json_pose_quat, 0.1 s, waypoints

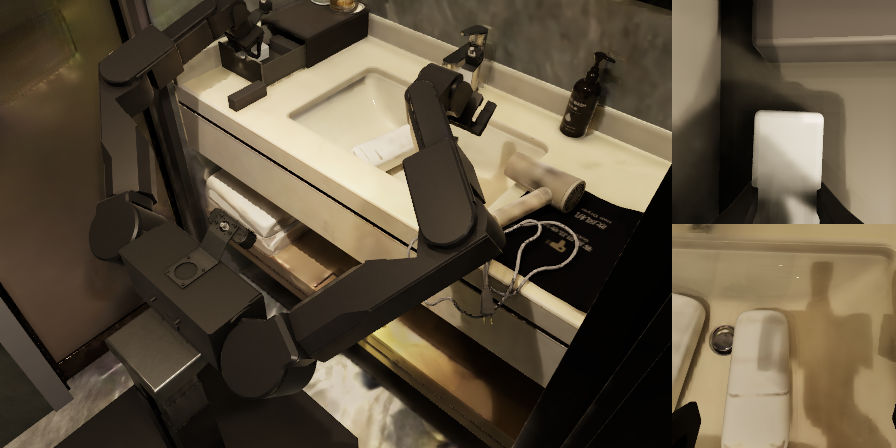R 689 -153 126, 66 4 -75, 6 -100 0, 99. L 688 486 36, 41 10 -90, -1 -99 -12, 24. Base. Camera -162 -591 760, 52 47 -71, 68 -74 0
{"right": {"position": [0.689, -0.153, 0.126], "rotation": [0.013, -0.934, -0.029, -0.355], "gripper": 0.099}, "left": {"position": [0.688, 0.486, 0.036], "rotation": [0.057, -0.976, 0.017, -0.211], "gripper": 0.024}, "base": [0.000, 0.000, 0.000]}

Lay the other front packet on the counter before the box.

{"right": {"position": [0.689, -0.152, 0.125], "rotation": [0.015, -0.936, -0.028, -0.349], "gripper": 0.100}, "left": {"position": [0.694, 0.481, 0.097], "rotation": [0.052, -0.974, 0.014, -0.220], "gripper": 0.018}, "base": [0.000, 0.000, 0.001]}
